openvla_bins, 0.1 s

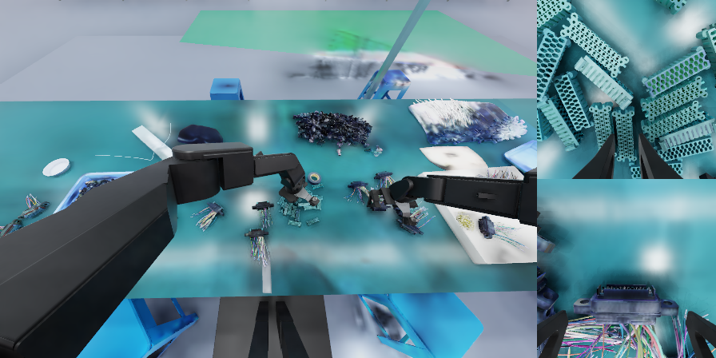R 469 106 620, 1 50 86, -100 -2 2, 99. L 106 84 642, 14 56 81, -67 66 -35, 20. Base. Camera 628, 0 -50 -87

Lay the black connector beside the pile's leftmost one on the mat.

127 129 129 129 127 128 254 128 128 129 126 128 127 53 128 128 128
